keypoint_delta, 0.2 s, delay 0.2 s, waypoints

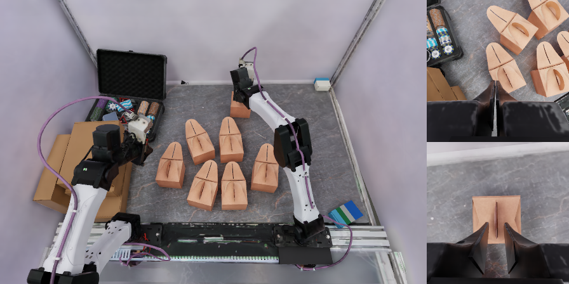R 109 834 715, 9 64 77, 99 -1 -11, 26. L -230 713 382, 42 59 69, 86 -1 -51, 0. Camera 952, -2 87 50, 100 2 0

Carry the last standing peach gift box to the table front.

R502509512509497501488497504 L501500500498500501498500500
